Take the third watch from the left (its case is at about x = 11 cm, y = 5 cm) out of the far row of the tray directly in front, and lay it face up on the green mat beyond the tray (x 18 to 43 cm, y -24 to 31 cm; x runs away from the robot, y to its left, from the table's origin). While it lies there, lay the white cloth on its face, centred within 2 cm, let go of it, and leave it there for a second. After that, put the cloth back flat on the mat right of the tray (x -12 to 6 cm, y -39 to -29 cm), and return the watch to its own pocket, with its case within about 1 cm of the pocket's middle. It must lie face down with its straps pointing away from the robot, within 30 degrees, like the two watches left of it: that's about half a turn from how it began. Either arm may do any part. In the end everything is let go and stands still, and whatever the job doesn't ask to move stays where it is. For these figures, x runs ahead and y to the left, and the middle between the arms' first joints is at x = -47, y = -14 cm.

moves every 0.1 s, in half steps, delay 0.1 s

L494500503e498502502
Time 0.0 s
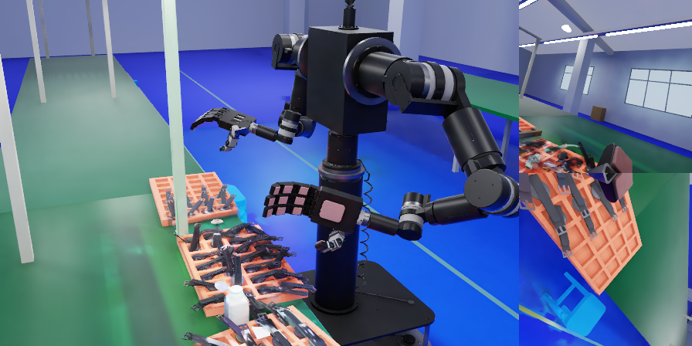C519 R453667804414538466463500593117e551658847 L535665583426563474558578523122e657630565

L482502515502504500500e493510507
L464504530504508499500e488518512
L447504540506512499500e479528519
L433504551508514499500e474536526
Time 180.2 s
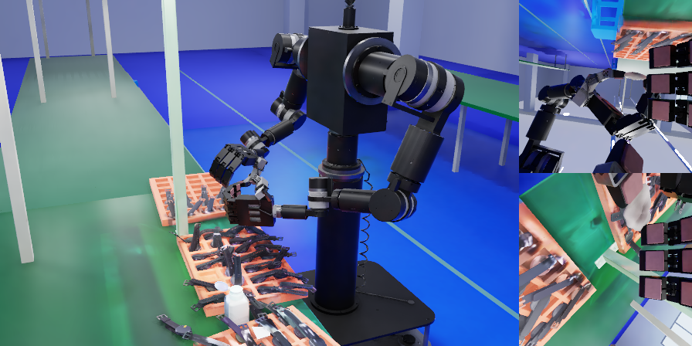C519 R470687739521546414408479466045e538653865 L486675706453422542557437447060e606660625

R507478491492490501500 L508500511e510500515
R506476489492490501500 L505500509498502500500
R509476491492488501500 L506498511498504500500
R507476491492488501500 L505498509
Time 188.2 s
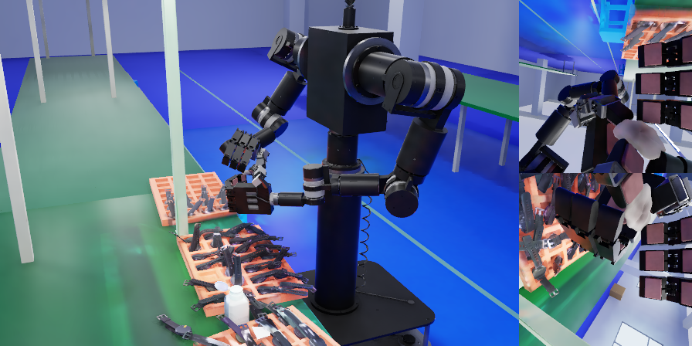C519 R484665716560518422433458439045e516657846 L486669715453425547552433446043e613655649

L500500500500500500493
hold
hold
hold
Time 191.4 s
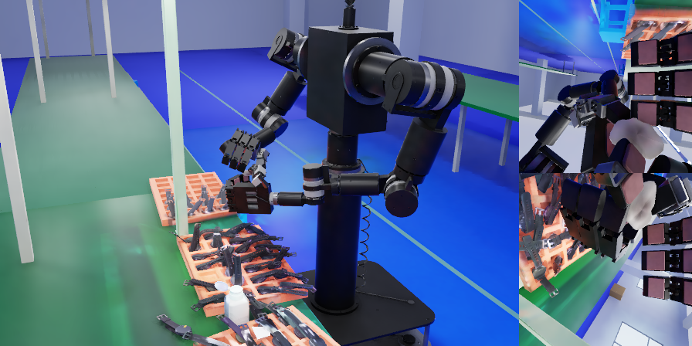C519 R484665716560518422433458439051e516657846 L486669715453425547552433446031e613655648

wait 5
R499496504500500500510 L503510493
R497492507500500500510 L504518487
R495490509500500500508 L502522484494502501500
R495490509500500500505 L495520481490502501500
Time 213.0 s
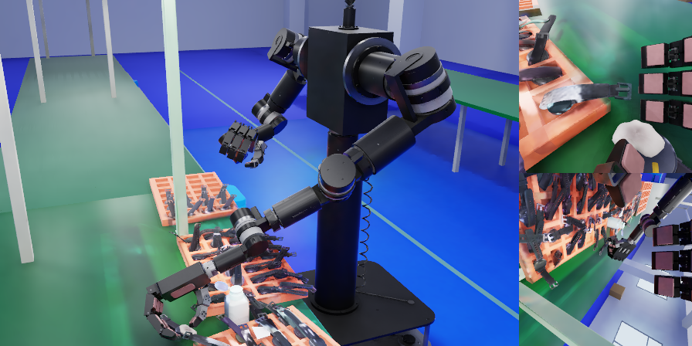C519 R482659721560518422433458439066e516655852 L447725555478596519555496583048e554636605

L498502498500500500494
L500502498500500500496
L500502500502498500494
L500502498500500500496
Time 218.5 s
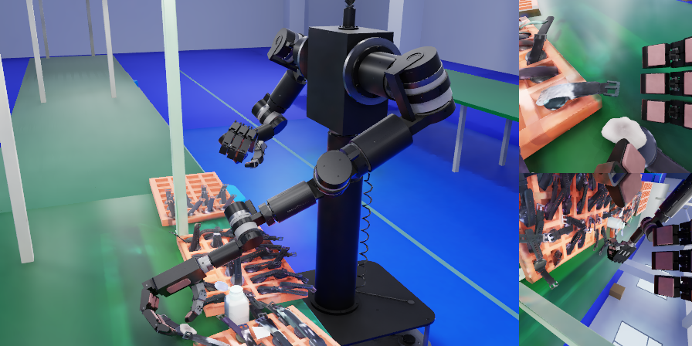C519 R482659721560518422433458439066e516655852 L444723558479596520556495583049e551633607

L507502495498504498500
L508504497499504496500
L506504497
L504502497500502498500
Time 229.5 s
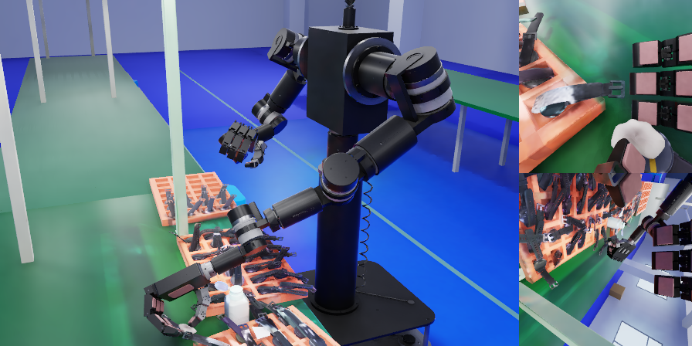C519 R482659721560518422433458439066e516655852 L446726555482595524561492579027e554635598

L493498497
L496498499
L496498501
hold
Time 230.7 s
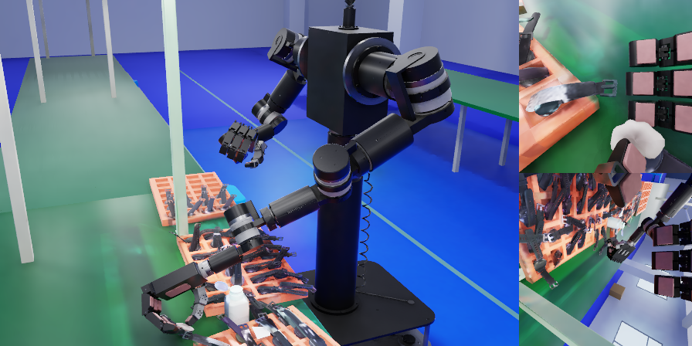C519 R482659721560518422433458439066e516655852 L443725557482595524561492579028e551632598

hold
hold
hold
hold
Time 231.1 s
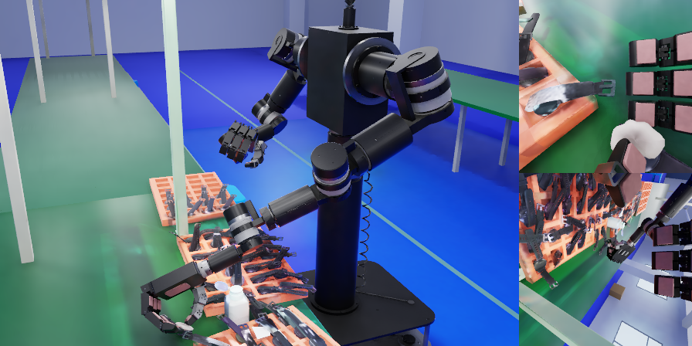C519 R482659721560518422433458439066e516655852 L443725557482595524561492579028e551632598

hold
hold
L500500500500500500506
L500500502500500500506
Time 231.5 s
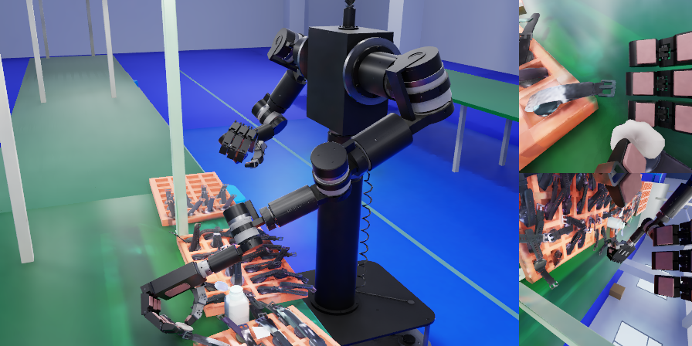C519 R482659721560518422433458439066e516655852 L443725557482595524561492579032e551632599

L500500502500500500507
L502500502500500500506
L502498502500500500506
L502498502500500500505
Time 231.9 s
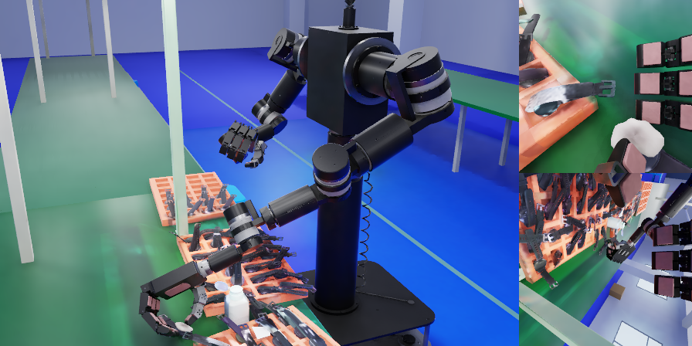C519 R482659721560518422433458439066e516655852 L443725557482595524561492579043e552633599

L502494502500500500507
L503492504500500500505
L502496502
hold
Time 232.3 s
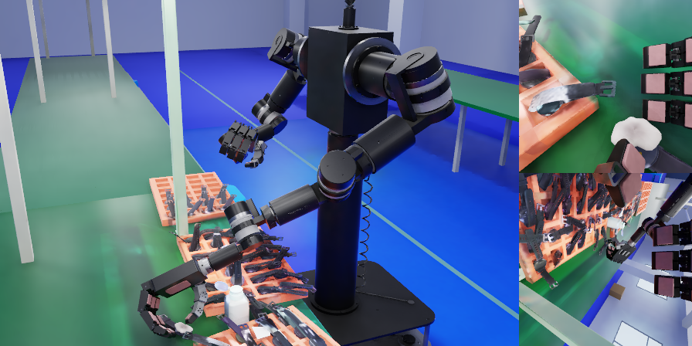C519 R482659721560518422433458439066e516655852 L443724558482595524561492579050e553633600

hold
hold
hold
hold
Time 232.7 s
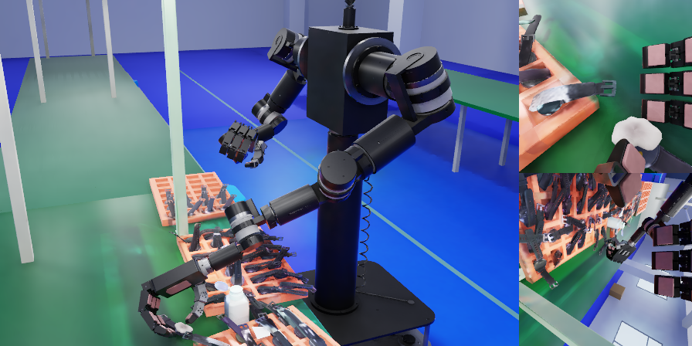C519 R482659721560518422433458439066e516655852 L444724558482595524561492579049e553634600

hold
hold
hold
hold
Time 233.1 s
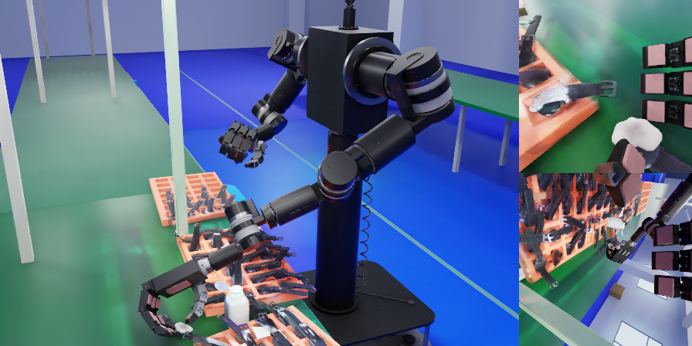C519 R482659721560518422433458439066e516655852 L444724557482595524561492579049e553634600

hold
hold
hold
hold
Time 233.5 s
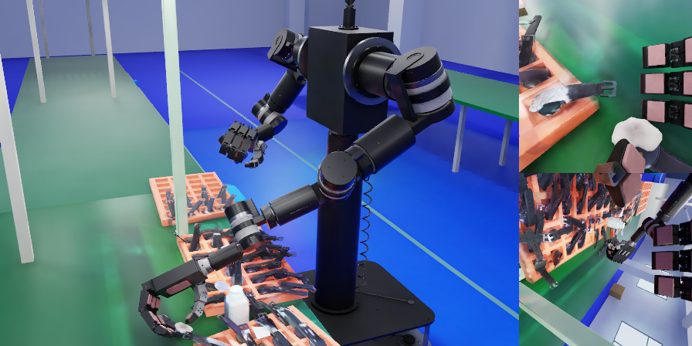C519 R482659721560518422433458439066e516655852 L444724557482595524561492579049e553634600

hold
hold
hold
L502502500502502502500
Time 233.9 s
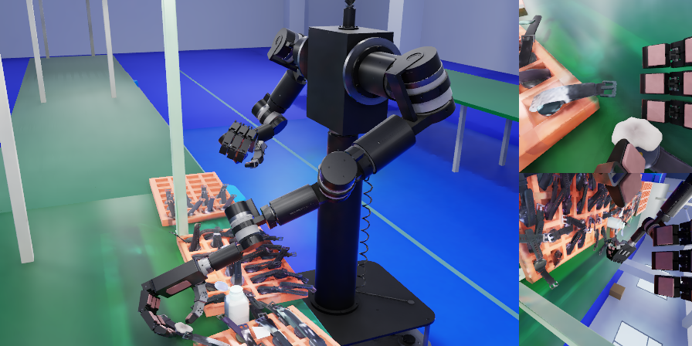C519 R482659721560518422433458439066e516655852 L444724557482595524561492579049e553634600

L504502499507504503500
L506504497507504503500
L502504498503504504500
L500504498
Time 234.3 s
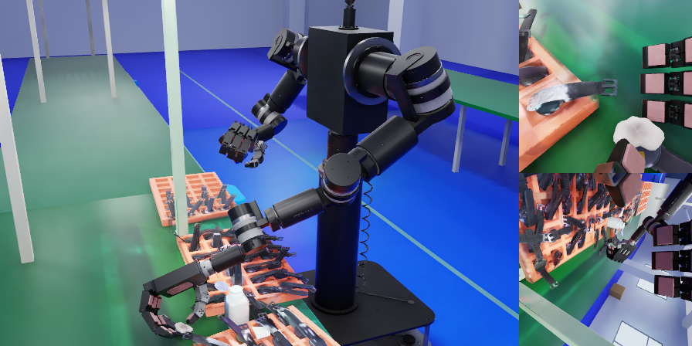C519 R482659721560518422433458439066e516655852 L444724557480594528564491577050e556635595

L500504498502502502491
L500504498502500502492
hold
hold
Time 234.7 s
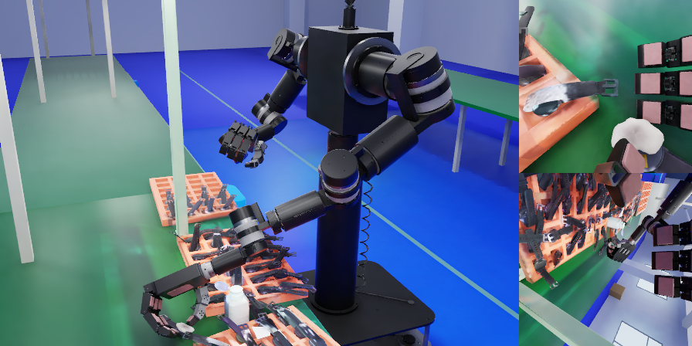C519 R482659721560518422433458439066e516655852 L444725557479594528564491577041e556635593

hold
hold
hold
hold
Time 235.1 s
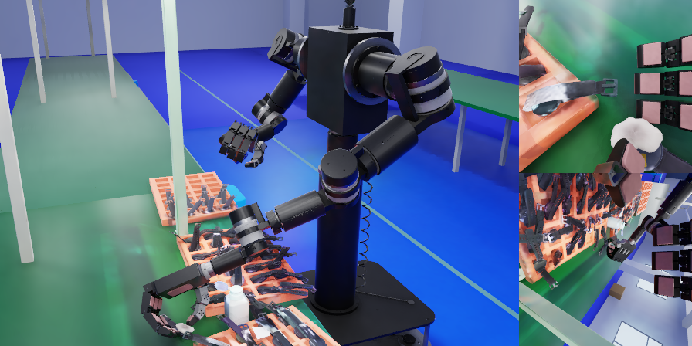C519 R482659721560518422433458439066e516655852 L444725557479594528564491577041e556634592

L500502500500500500495
L500502500500500500495
L500502500500500500496
L502502502500500500495
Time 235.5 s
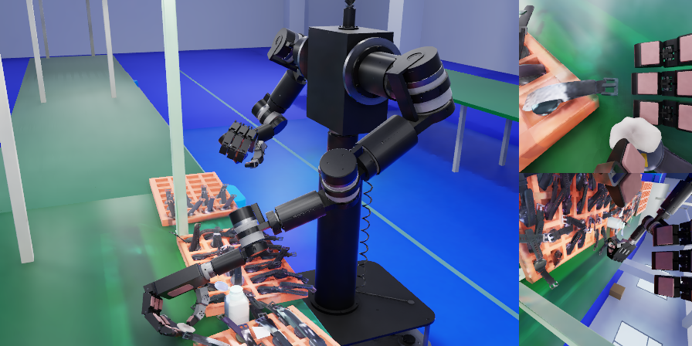C519 R482659721560518422433458439066e516655852 L444725557479594528564491577030e556634592

L500502500500500500496
L502504500500500500494
L500500498500500500496
L500502500500500500495
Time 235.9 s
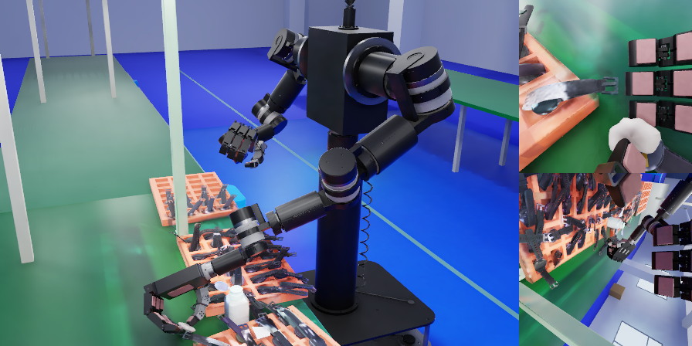C519 R482659721560518422433458439066e516655852 L444726557479594528564491577020e556634592

hold
Le498500510
Le498500512
L501502504506498501500
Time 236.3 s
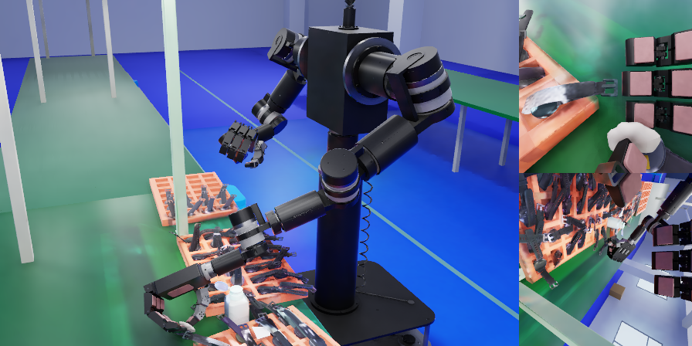C519 R482659721560518422433458439066e516655852 L444725556480594526564493576021e556634592

L503504506
L505506503
L503504504
hold
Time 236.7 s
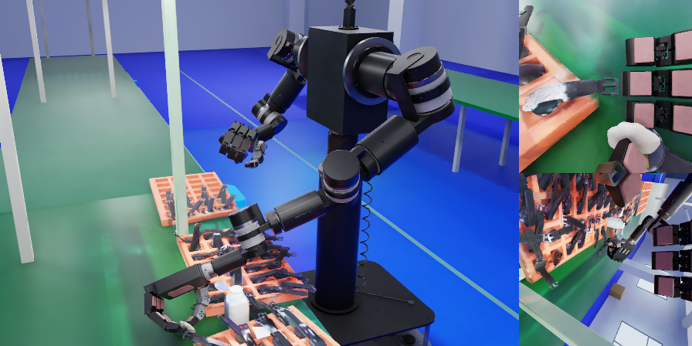C519 R482659721560518422433458439066e516655852 L444725557479594528564491576021e556634593

hold
hold
hold
hold
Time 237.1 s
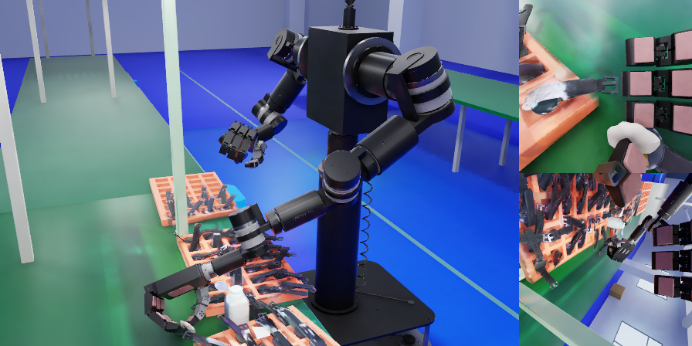C519 R482659721560518422433458439066e516655852 L444726557479594529564491576021e556634593

hold
L500502498500500500494
L500502498500500500494
L500500500500498500496
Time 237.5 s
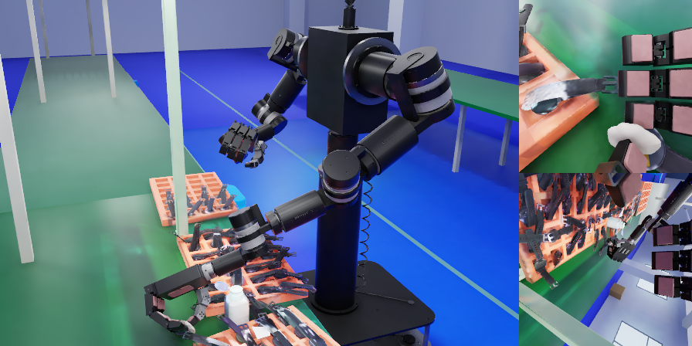C519 R482659721560518422433458439066e516655852 L444726557479594529564491576015e556634592

L500500500500500500495
hold
hold
hold
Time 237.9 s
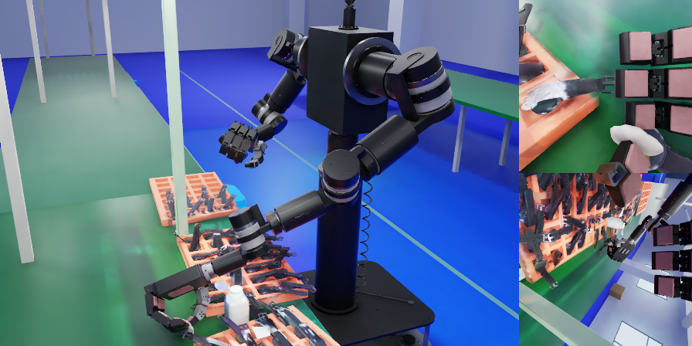C519 R482659721560518422433458439066e516655852 L444726557479594529564491576008e556634593

Le493496507
Le493496507
hold
hold
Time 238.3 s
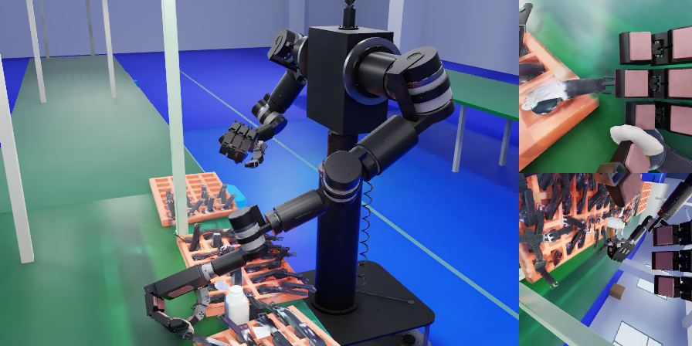C519 R482659721560518422433458439066e516655852 L444726557479593529564491576008e555634593

hold
hold
hold
hold
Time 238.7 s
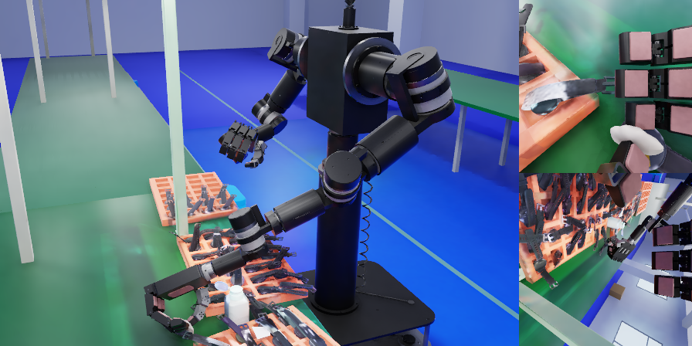C519 R482659721560518422433458439066e516655852 L444726557479594529564491576008e555634593

hold
L498500500
L498498500
L500496500
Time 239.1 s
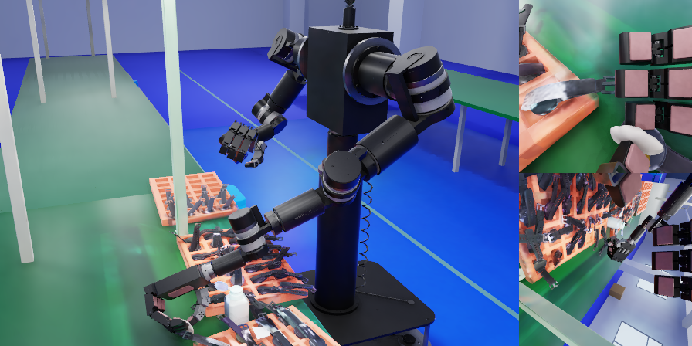C519 R482659721560518422433458439066e516655852 L444726557479594529564491576008e555634594

L500494500
L500494498
L500494498
L500494500
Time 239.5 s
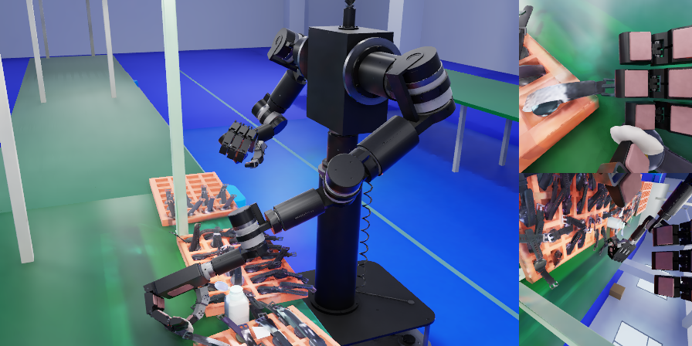C519 R482659721560518422433458439066e516655852 L444725557479594529564491576008e556634594

L500494500
L500492500
L500492500
hold
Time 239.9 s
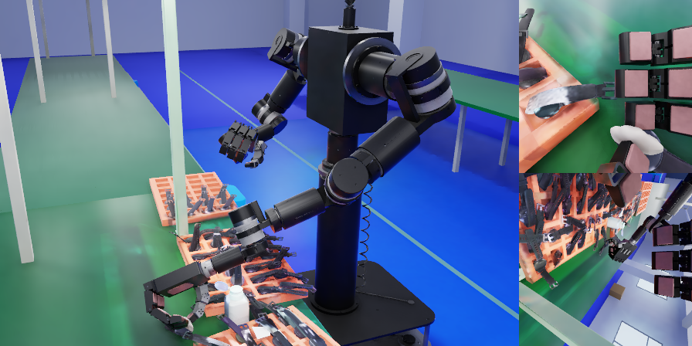C519 R482659721560518422433458439066e516655852 L444723557479594529564491576008e556635595

hold
hold
hold
hold
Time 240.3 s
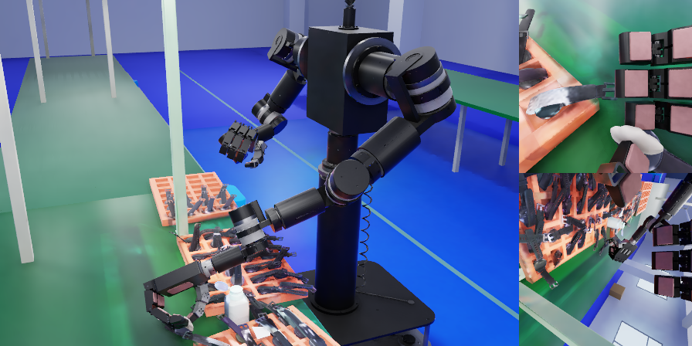C519 R482659721560518422433458439066e515655853 L444723557479594529564491576008e557635596

hold
R497506509504498501500 L498490502
R495512519507496505500 L496480503
R493514523509498507500 L498478502
R491514524511498506500 L498476502
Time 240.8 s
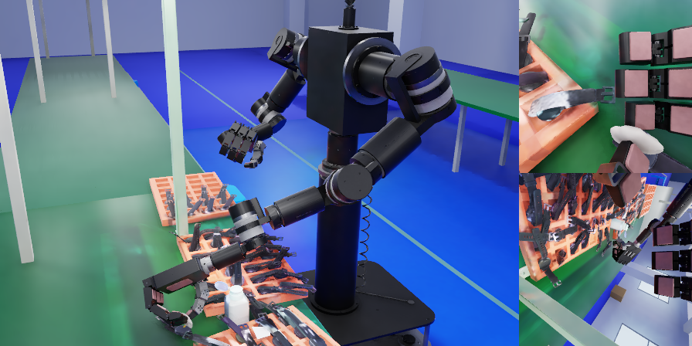C519 R481661724561522423435458437066e514654855 L444720557479594529564491576008e557636598

R493512521509496505500 L498480502
R493512519507498505493 L497480507
R493512521507498507493 L498478510
R493512523509496507500 L498476510
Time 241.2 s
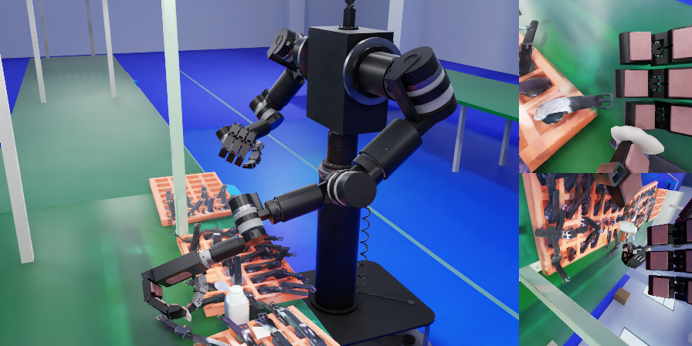C519 R480663728561529426438460433059e512652860 L443715558479594529564491576008e558637601

R493512521509498507500 L496476511
R493512521509498507500 L496478511
R495512519509498505500 L496478513500502502500
R494510517507498505500 L496478517
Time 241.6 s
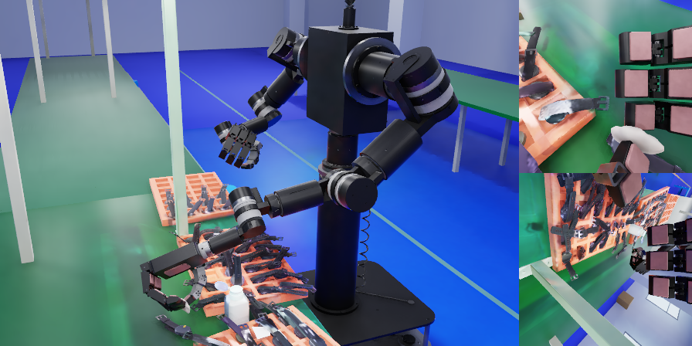C519 R479666733561537430441462428059e509649864 L442709561479593529565491576008e559638606

R494510517507498505500 L496480517502502502500
R494510517507498505500 L496480517
R494510517507498505500 L496480517500502502500
R494510517507498503500 L495480519
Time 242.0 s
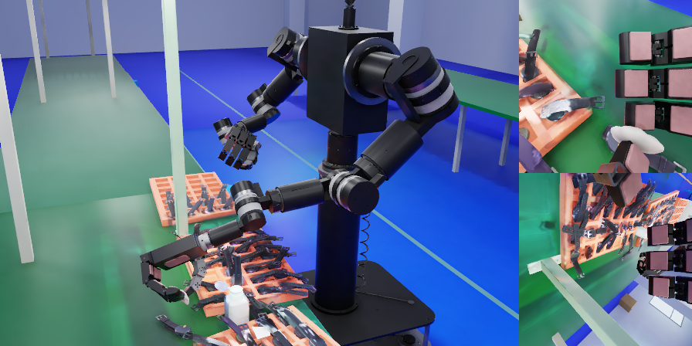C519 R477668737561543433444464426059e507647868 L441705564478593530566491575008e560640608

R496508513505498503500 L498488512
R496506513505498503493 L498492516502504502500
R496508515507498503493 L499490522
R494510515507498505500 L499490522500504500500
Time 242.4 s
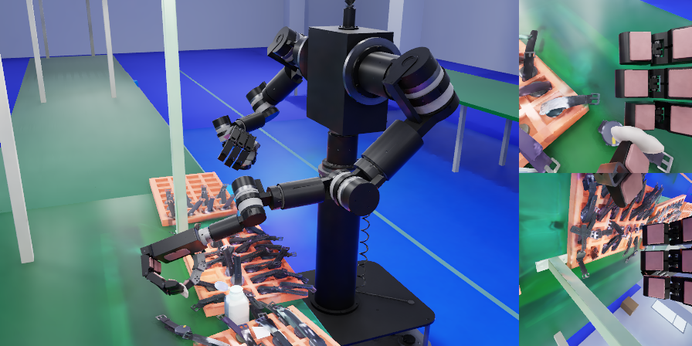C519 R477670740561547436446466423053e506646870 L441702568478592531567491573008e561641610

R494510515507498505500 L498490527
R494508515507498503500 L498490527502502502500
R494508515507498503500 L498490527502504502500
R496508515507498505500 L499490522
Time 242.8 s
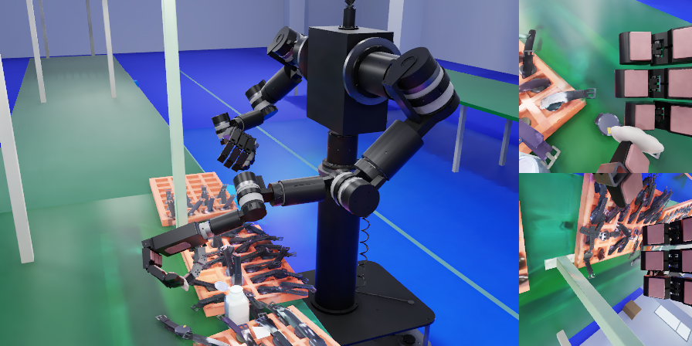C519 R475672743560552440448468421052e504644872 L440700574478592533569491571008e562642613

R496508515505498505500 L500494524500504502500
R496508515505498503500 L500496528
R496508513507500503500 L502498528502504500500
R496508513507500503500 L502498528
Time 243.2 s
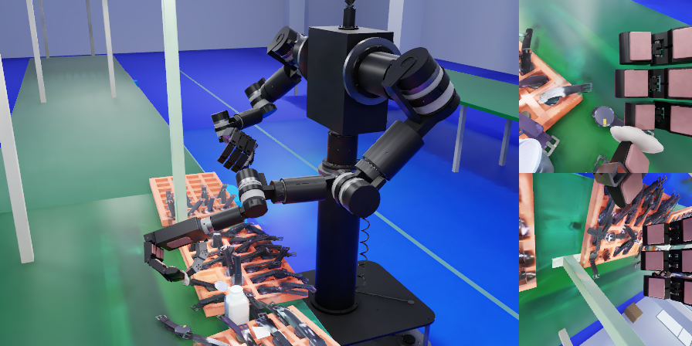C519 R475674746559556442450470419052e503642874 L440699579478592534571491570008e563643616

R496508515505498503500 L502496526500504502500
R496508513505498503500 L500498528
R496508513505498503500 L500498528502504500500
R496508513505498505500 L500496528
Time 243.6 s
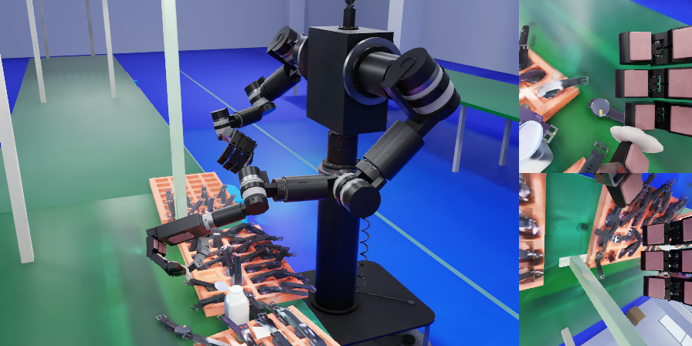C519 R474676749558560445451472417052e502641876 L440698586479591536573491567008e565644618

R497506509 L500498516
R497504509504498501493 L501500518500502502500
R496506513507498503493 L501498522500504502500
R494508513505500503500 L502498526500504502500
